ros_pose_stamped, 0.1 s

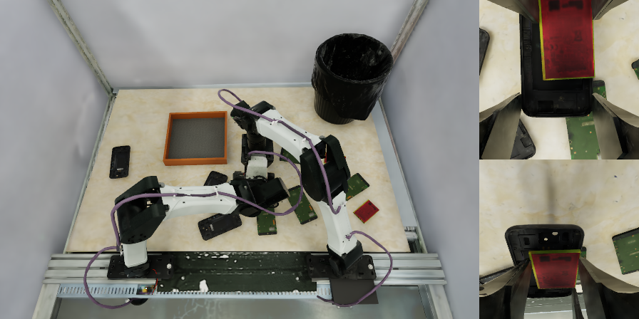R 315 -61 89, 6 -4 -100, -3 -100 4, 49. L 227 -47 84, 73 -4 -69, -7 -100 -1, 70. Camera -154 -39 966, 49 4 -87, 1 -100 -4
right_pose: {position: {x: 0.3150, y: -0.0613, z: 0.0887}, orientation: {x: 0.999, y: -0.015, z: 0.030, w: 0.018}}
right_gripper: {position: 0.0487}
left_pose: {position: {x: 0.2275, y: -0.0475, z: 0.0841}, orientation: {x: 0.918, y: -0.031, z: 0.396, w: 0.010}}
left_gripper: {position: 0.0701}

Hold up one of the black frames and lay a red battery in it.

right_pose: {position: {x: 0.3217, y: -0.0575, z: 0.1017}, orientation: {x: 0.998, y: -0.029, z: 0.046, w: 0.009}}
right_gripper: {position: 0.0364}
left_pose: {position: {x: 0.2276, y: -0.0468, z: 0.0840}, orientation: {x: 0.917, y: -0.031, z: 0.397, w: 0.008}}
left_gripper: {position: 0.0578}
